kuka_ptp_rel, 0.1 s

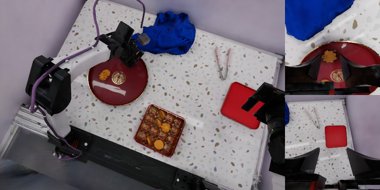R joints -1 76 77 -40 13 0, 362 -348 262, 75 -24 -61, -19 -97 15, 89. L joints -14 120 86 -29 7 15, 455 181 28, 41 -23 -88, -51 -86 -1, 59. Camera 153 0 757, 20 8 -98, 35 -94 0

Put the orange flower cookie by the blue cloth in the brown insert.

L: PTP_REL {A1 0.01, A2 -0.01, A3 -0.03, A4 -0.06, A5 -0.01, A6 -0.01}
L: GRIP(60.6)
